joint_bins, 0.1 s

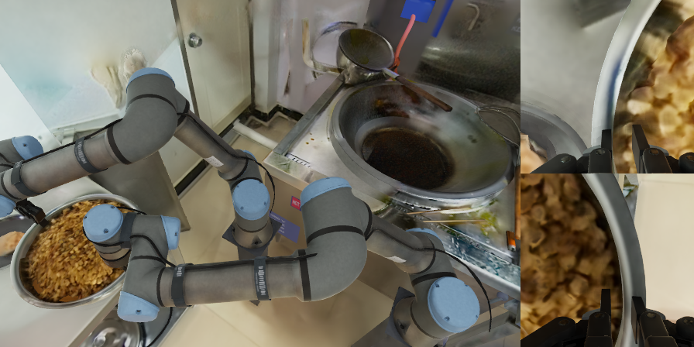R joints 34 -141 -47 -71 86 119, -362 502 114, -5 20 -98, 7 -98 -20, 16. L joints -315 -121 -75 -81 97 -235, -400 844 120, -1 -16 -99, 15 -98 16, 17. Camera -443 -9 963, 54 33 -77, 53 -85 0

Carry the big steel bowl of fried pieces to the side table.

128 128 128 128 128 128 65 128 128 128 128 128 128 64
